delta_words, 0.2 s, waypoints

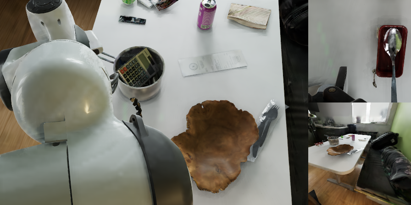R -206 769 460, 0 100 0, -96 1 28, 88. Camera 959, 0 87 49, 100 -1 0

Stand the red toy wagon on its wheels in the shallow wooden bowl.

R left 26 down 53 away 37 cw 1
